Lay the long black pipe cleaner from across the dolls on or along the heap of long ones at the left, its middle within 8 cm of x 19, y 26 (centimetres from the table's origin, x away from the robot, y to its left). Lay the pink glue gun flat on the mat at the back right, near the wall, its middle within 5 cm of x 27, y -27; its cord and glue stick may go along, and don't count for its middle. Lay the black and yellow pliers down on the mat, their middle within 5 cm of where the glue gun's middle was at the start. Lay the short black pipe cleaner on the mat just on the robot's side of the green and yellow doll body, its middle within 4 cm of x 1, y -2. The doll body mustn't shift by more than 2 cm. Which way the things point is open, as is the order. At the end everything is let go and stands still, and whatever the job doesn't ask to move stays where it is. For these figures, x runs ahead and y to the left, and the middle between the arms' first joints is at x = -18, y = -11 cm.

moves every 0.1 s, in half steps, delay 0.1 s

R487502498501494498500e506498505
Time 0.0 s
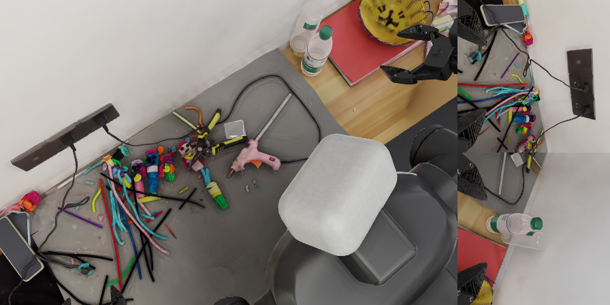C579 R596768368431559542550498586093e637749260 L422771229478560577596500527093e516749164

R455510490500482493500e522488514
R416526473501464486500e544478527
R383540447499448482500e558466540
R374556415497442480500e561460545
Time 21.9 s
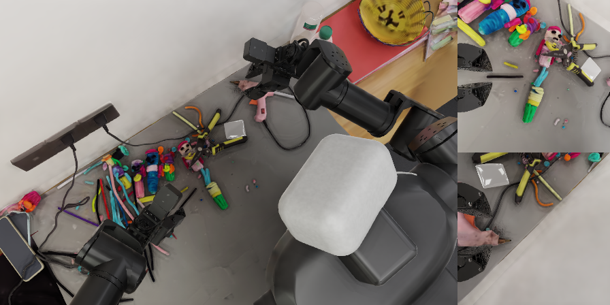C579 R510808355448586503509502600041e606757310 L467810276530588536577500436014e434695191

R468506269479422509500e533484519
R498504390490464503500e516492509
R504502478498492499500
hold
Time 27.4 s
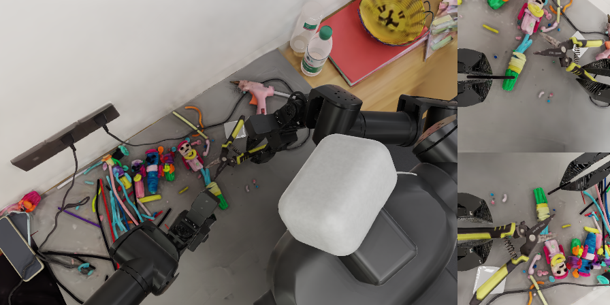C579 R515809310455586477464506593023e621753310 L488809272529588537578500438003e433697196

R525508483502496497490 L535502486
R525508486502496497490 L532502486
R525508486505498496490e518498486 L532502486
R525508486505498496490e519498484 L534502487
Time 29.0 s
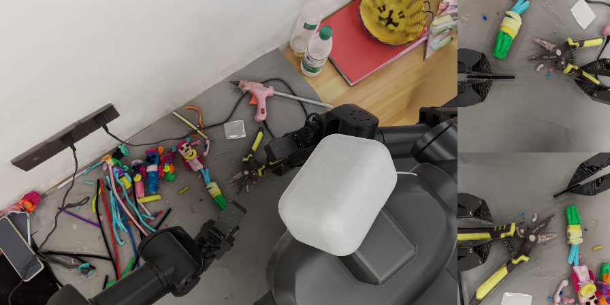C579 R530818304461590482459500591023e632750305 L502819267530588536578500437003e433705204

R501506496500500500513 L504506498500500500510
R500502497498500499511 L504502498500500500508
hold
R501502496
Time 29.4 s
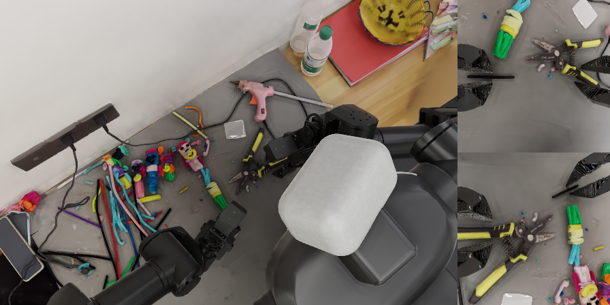C579 R529819304461590482459500591034e632750305 L502820267529588537578500437012e433706205

R500504493
R501504496
R503492500 L498490499
R504480501 L498480496
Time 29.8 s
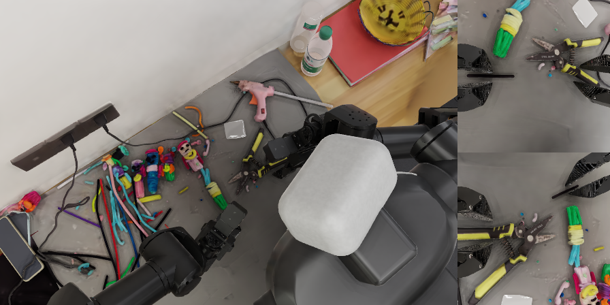C579 R530819303461590482459501591034e632750305 L503819267529588537578500437013e433706205

R503472502 L495474496
R504472505 L495474496
R504472508 L494472495
R504474508e504496501 L494472495
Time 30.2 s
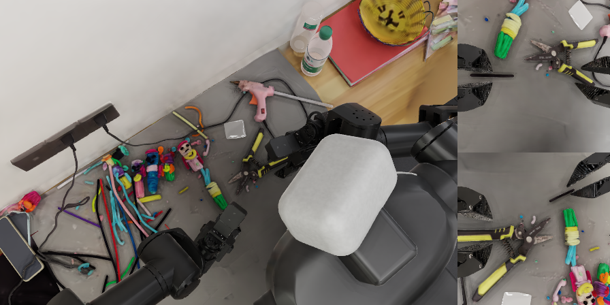C579 R531814303461590481459502591034e633749306 L502814266529588537578500437013e433703202

R504472508502500501516e504498501 L495474496500498500516
R505474504502500501516 L495474496500500500516
R505472504502500501513 L494472498500500500513
R505472506502500501505 L492472497500500500505
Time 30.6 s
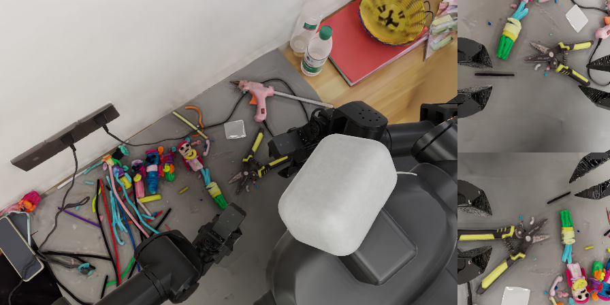C579 R532809304461590482459501591049e633748307 L501809265530588536578500437027e433700198

R502482504 L496482499
R499494504 L496492502
R499498504
R499498504
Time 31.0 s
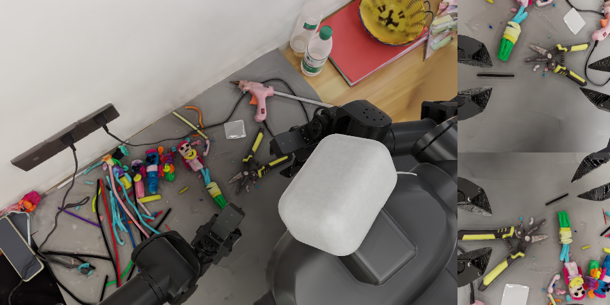C579 R532807304461590482459501591050e634748308 L501807265530588536578500437029e433699196

hold
hold
hold
hold
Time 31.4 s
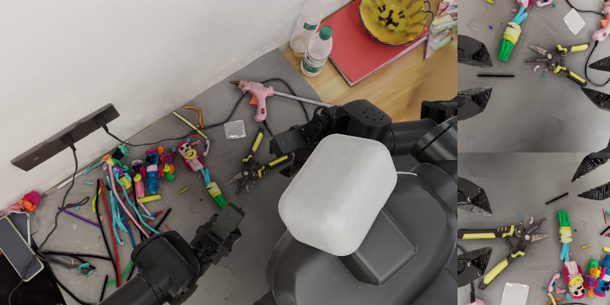C579 R532807304460590482459500591050e634748308 L501807265530588536578500437029e433699196

hold
hold
hold
hold
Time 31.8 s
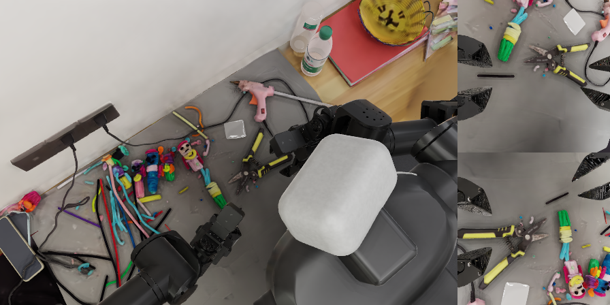C579 R532807304461590482459500591050e633748308 L501807265530588536578500437029e433699196

hold
hold
hold
hold
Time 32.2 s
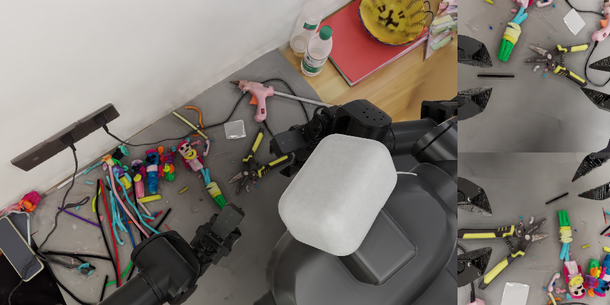C579 R532807304461590482459500591050e634748308 L501807265530588536578500437029e433699196

done
